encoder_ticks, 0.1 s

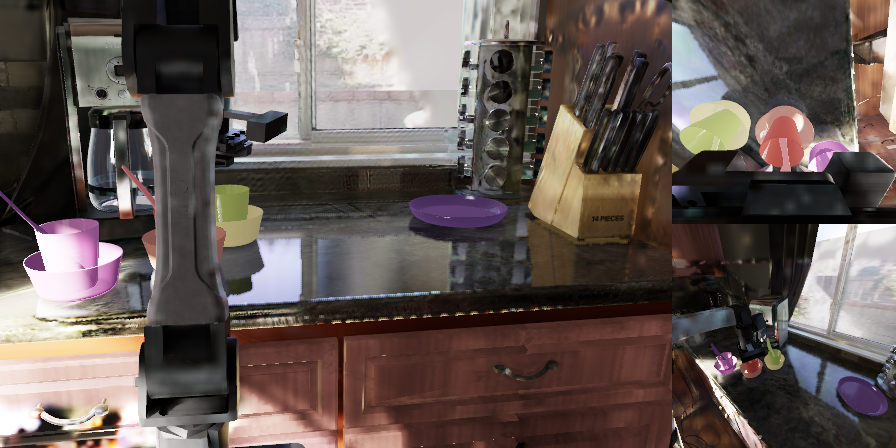R joints 0 107 107 -85 -6 110, 379 57 121, 10 10 -99, -94 35 -6, 37. Camera -456 -73 298, 96 -11 -27, -12 -99 0
2045,3260,3269,1082,1982,3300,37

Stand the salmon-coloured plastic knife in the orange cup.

2035,3236,3354,1057,1964,3287,53
